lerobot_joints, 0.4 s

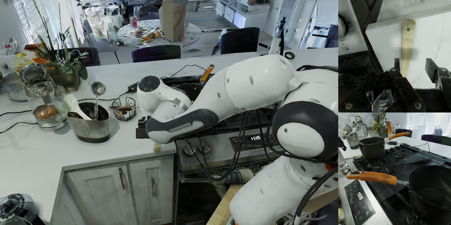R joints -13 -17 11 -145 -19 140 64, 481 -63 90, 20 -27 -94, 81 59 0, 41. Camera 8 440 758, 49 -61 -63, -78 -62 0
{"j1.pos": -13.1, "j2.pos": -17.1, "j3.pos": 10.7, "j4.pos": -145.3, "j5.pos": -19.3, "j6.pos": 140.2, "j7.pos": 64.3, "grip.pos": 49}

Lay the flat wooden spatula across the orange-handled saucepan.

{"j1.pos": -14.4, "j2.pos": -14.4, "j3.pos": 10.9, "j4.pos": -145.5, "j5.pos": -21.2, "j6.pos": 143.2, "j7.pos": 65.4, "grip.pos": 50}
